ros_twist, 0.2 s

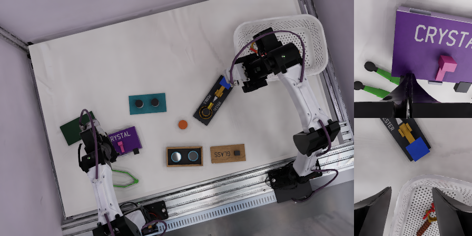R 394 -183 189, 1 50 -87, 99 10 7, 53. L 261 351 63, 20 4 -98, 24 -97 1, 0. Camera 219 108 1322, 8 -2 -100, -26 -97 0

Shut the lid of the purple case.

right_twist: {linear: {x: -0.036, y: 0.098, z: -0.006}, angular: {x: -0.06, y: -0.02, z: 0.25}}
right_gripper: {position: 0.054}
left_twist: {linear: {x: -0.005, y: 0.000, z: -0.017}, angular: {x: 0.00, y: -0.02, z: 0.00}}
left_gripper: {position: 0.000}
